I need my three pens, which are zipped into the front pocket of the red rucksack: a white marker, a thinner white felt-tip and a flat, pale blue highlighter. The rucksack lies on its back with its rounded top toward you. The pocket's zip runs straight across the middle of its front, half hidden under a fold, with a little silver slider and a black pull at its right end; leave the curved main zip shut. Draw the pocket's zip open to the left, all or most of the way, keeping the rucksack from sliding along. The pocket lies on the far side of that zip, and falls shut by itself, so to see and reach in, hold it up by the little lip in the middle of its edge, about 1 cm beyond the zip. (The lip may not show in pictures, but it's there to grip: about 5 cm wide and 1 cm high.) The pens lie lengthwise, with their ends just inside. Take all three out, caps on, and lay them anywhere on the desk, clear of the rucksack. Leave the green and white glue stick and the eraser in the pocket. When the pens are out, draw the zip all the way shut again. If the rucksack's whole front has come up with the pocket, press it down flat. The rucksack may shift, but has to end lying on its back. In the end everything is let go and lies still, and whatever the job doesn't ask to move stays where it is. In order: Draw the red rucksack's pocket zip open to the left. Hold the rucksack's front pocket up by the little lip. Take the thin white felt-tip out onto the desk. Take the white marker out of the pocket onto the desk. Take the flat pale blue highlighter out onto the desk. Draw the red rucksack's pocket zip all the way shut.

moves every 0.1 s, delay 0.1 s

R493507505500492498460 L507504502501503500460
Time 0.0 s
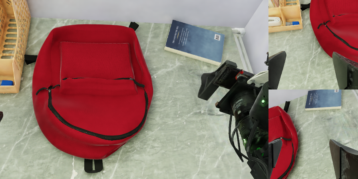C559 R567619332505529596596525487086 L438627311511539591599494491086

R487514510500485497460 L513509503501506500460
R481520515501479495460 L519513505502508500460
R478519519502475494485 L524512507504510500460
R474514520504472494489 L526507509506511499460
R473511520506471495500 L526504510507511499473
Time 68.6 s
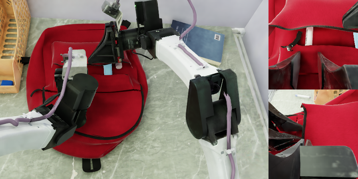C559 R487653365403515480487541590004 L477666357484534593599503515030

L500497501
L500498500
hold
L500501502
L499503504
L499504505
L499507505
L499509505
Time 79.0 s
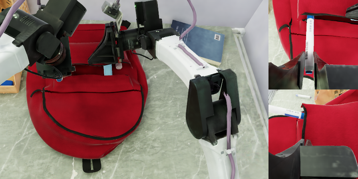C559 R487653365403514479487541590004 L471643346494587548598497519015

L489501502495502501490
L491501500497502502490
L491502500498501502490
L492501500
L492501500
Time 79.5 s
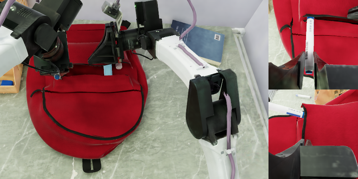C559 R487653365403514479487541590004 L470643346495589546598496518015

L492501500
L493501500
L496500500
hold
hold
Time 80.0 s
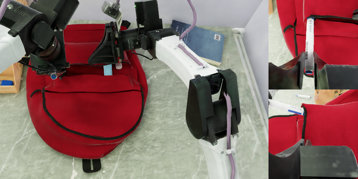C559 R487653365403514479487541590004 L468643346493589545598498518015

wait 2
L500503501
L499506503
L499508505
L499511507
L499513507
L500514507
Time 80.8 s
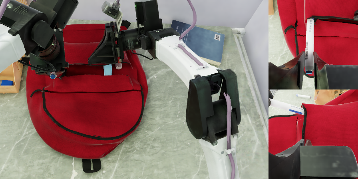C559 R487653365403514479487541590004 L467644347493590544598499518015

L501515505
L501516505
L501516504
L501516504
L501513504
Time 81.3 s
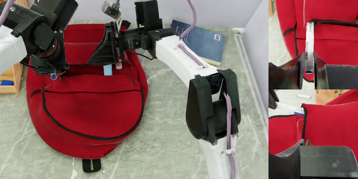C559 R487653365403514479487541590004 L467647348493589544598499518015

L501511503
L500509502
L500509501
L500509501
L500509501
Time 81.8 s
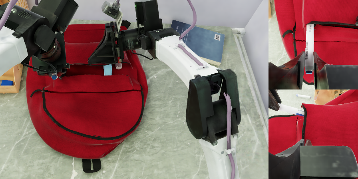C559 R487653365403514479487541590004 L468648349493589545598498518015

L500507500
L500504501
hold
hold
hold
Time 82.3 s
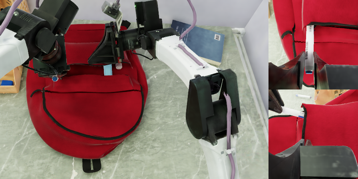C559 R487653365403514479487541590004 L468650349494589544598498518015

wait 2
L504500500
L507499500
L511499500
L513496501
L515493500
L516492498
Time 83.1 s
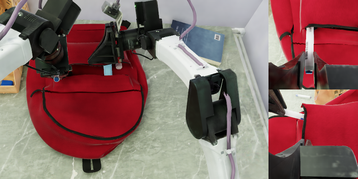C559 R487653365403514479487541590004 L469651350494590544599499517015

L515492495
L514492493
L513492491
L512492489
L511491488
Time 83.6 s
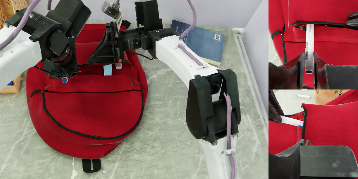C559 R487653365403514479487541590004 L475651349495590544599498516015

L510491486
L508491485
L505490483
L502490481
L499490479
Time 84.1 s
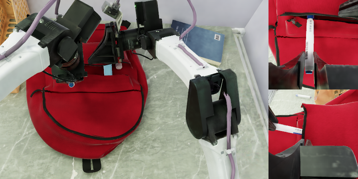C559 R487653365403514479487541590004 L478652346494589544599498516015

L498489476
L498489475
L497489476
L496488478
L496488483
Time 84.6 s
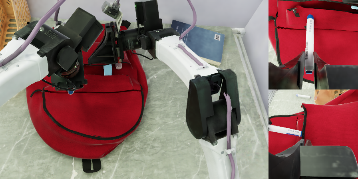C559 R487653365403514479487541590004 L478652340494590543599499517015

L496488485
L495488486
L495488485
L494487484
L494487485
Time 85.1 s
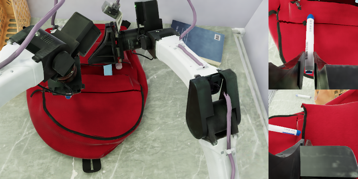C559 R487653365403514479487541590004 L477651337493590543599499517015

L494488484
L495488485
L497489487
L498490488
L498491489
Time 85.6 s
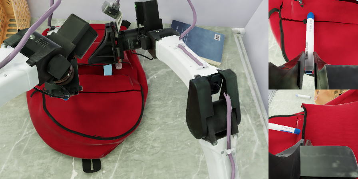C559 R487653365403514479487541590004 L476650336494589544598498517015

L498491489
L497491489
L497491490
L497493492
L497497495
hold
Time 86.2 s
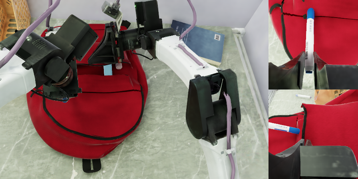C559 R487653365403514479487541590004 L476648333493590544598499518015

L500500503
L501500504
L501500504
L501500504
L501500504
L501500504
L501500503
L501500503
L501500503
L501500502
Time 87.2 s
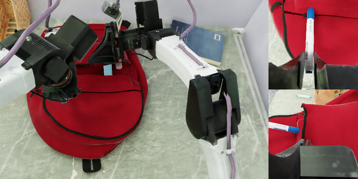C559 R487653365403514479487541590004 L476648333493589544598499518015

hold
hold
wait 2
L501492496508500501490
L503484492515500502490
L499478489521502502490
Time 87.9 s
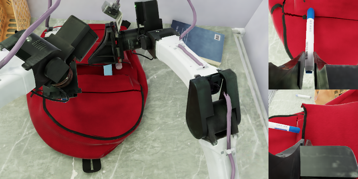C559 R487653365403514479487541590004 L475649332491588547598501518015

L496471490525504500490
L483474498525509497490
L474482503523514497490
L469489506521519497490
L469490509520522497490
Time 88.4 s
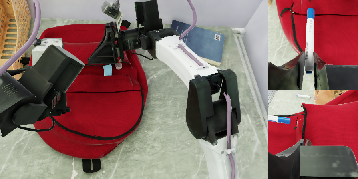C559 R487653365403514479487541590004 L467644326497574568600498507015

L474491510520526496490
L480491509520529496490
L480496507520529496490
L479500506519528496490
L490498505515524497490
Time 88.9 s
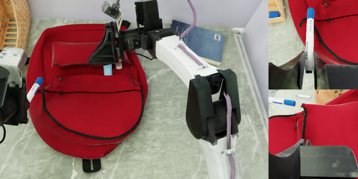C559 R487653365403514479487541590004 L450646325514560579599495486015

L492501505514521497490
L493505505513520497490
L485514502513518496490
L489509502511515497490
L492506503512516497490
